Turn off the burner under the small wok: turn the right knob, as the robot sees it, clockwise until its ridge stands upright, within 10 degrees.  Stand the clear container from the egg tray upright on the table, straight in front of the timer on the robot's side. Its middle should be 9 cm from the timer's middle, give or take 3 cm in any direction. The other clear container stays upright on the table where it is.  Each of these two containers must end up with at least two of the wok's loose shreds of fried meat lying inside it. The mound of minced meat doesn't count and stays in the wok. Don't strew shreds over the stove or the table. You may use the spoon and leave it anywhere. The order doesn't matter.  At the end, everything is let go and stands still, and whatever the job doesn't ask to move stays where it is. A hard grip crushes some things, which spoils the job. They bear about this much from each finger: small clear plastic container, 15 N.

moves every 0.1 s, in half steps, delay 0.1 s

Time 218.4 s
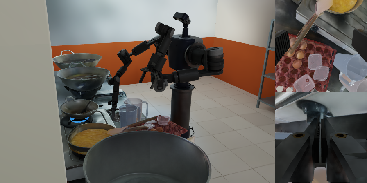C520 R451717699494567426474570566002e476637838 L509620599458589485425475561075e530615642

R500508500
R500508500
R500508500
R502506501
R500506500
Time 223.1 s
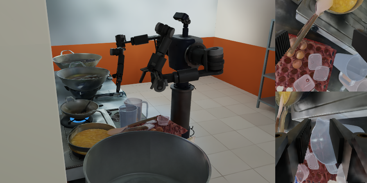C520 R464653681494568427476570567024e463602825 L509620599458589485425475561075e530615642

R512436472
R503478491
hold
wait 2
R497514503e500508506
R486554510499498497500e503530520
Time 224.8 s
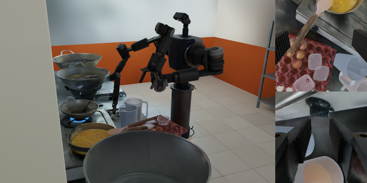C520 R453710705495567426475571566024e472625844 L509620599458589485425475561075e530615642

hold
hold
hold
R498508493500500500482
R497516486500500500482
R497520484500500500490
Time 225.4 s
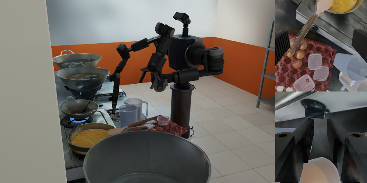C520 R452711705494567426475570566009e472625843 L509620599458589485425475561075e530615642

R499518485500500500506
R502510490500500500506
R501510492
R498514493
R500516494
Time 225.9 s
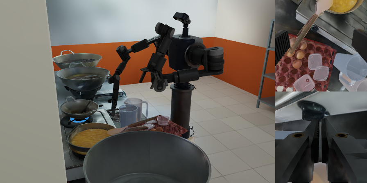C520 R451715703494567426475570566003e472628840 L509620599458589485425475561075e530615642

R500514494
R500512494
R499510496
R499510496
R499508496
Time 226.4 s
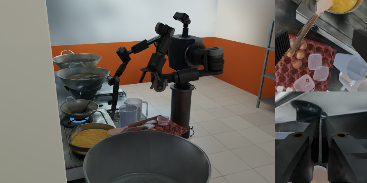C520 R450718701494567426475570566003e473631838 L509620599458589485425475561075e530615642

R499508496
R501508496
R501506498
R501506498
R499506497
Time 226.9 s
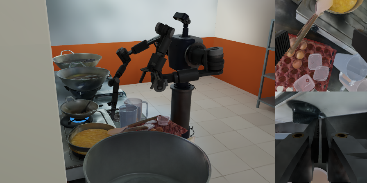C520 R450720700494567426475570566003e474632837 L509620599458589485425475561075e530615642

R501506496
R501504498
R501504498
R501506498
R501506498
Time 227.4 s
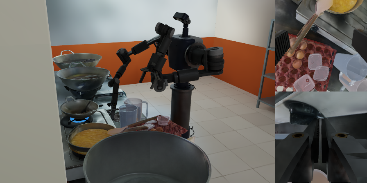C520 R450721700494567426475570566003e474633836 L509620599458589485425475561075e530615642

R499504497
R499504497
R501504498
R501504496
R501504498
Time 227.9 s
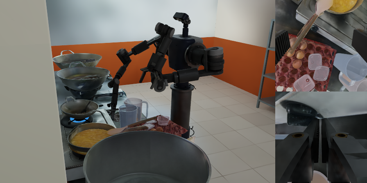C520 R449722699494567426475570566003e474634836 L509620599458589485425475561075e530615642

hold
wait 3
R503502499
R503504499
R503506499
R503506499
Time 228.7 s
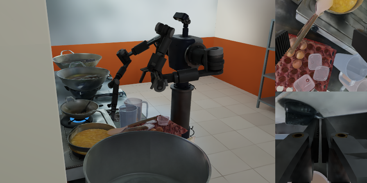C520 R450723699494567426475570566003e475635835 L509620599458589485425475561075e530615642

R503504499
R503504499
R503504499
R503504499
R503504499
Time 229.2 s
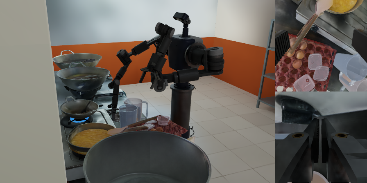C520 R450724699494567426475571566003e475636835 L509620599458589485425475561075e530615642

hold
R503500497
R501500496
R499498496
R499498496
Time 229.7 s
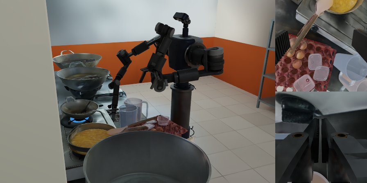C520 R451724698494567426475571566003e475636834 L509620599458589485425475561075e530615642

R502498494
R502498494
R501498496
R499498496
R500500494
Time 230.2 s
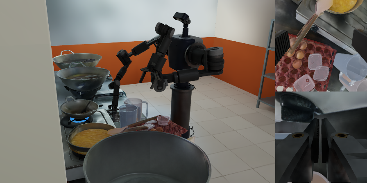C520 R451725698494567426475571566003e475636834 L509620599458589485425475561075e530615642

R502500494
R500500500
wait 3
R503484516
R509470535
R509436516499500502525
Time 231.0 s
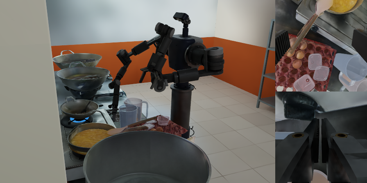C520 R452723699495567426476571566003e474634835 L509620599458589485425475561075e530615642

R510408491501500503525
R510390474501498503516
R512386468
R510388465
R512388466
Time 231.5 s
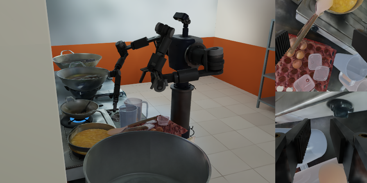C520 R455700697494568427477570567026e467616836 L509620599458589485425475561075e530615642

R510386465
R511382464
R512384462
R516386463
R517388464
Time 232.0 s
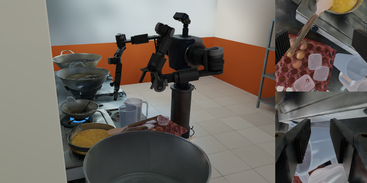C520 R459672688494568427477570568026e463599831 L509620599458589485425475561075e530615642

R516390463
R512388460
R512388460
R515388459
R517388459
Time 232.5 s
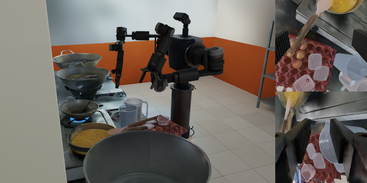C520 R463644679494568427476570568026e462585823 L509620599458589485425475561075e530615642

R510434474
R503480491
hold
hold
hold
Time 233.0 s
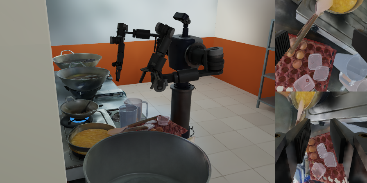C520 R465632675494568427475570567026e463578817 L509620599458589485425475561075e530615642

R507510492501496504500e499504491
R527542472504488512500e499516461
R560582447511474521500e503530422
R595610426515462529500e509546388
R628628410517452536500e522558363
R656632405515446540500e537566350
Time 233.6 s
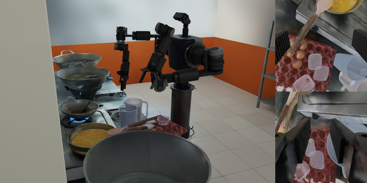C520 R477650663495572431448557564026e465585801 L509620599458589485425475561075e530615642

R676618407511444540500e554568351
R688600411505442538500e568566361
R684578420502446535500e575560376
R671556434500452530500e576550396
R639534451496464522500e564534423
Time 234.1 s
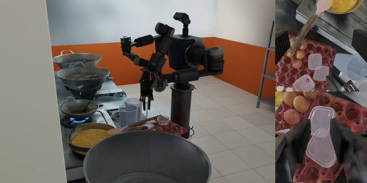C520 R519676641500576435408525529026e478600768 L509620599458589485425475561075e530615642

R589516473498480512500e540520455
R539506491501490504500e518508481
R511500498
hold
hold
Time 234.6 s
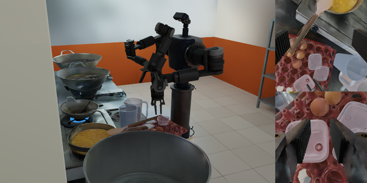C520 R534679636502576435403516516026e486604758 L509620599458589485425475561075e530615642

hold
R496512501
R492524499500496500500
R495520502
R497520501e503538510
R503524499e506548506
R509530499
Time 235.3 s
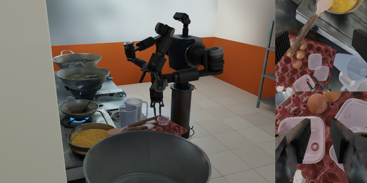C520 R534684635503575434402516514026e487609759 L509620599458589485425475561075e530615642

R504520499
R502520501
R503524499e508540507
R502518501500500500481e508536507
R508506501499500497481
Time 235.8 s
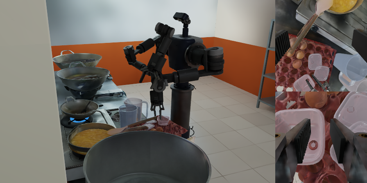C520 R534690635503575435402516514022e488616760 L509620599458589485425475561075e530615642

R502502501500500500489
R500500500500500500505
hold
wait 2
R499482502
R497466501
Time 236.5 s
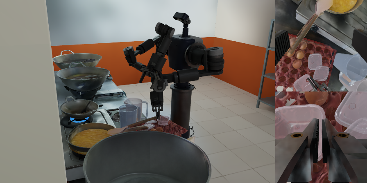C520 R534690635503576435402517514004e488618761 L509620599458589485425475561075e530615642

R479446518500504500500
R460436534500510500500e468478531
R451430542499512502500e464478536
R452428544498512499500
R448428545497512501500
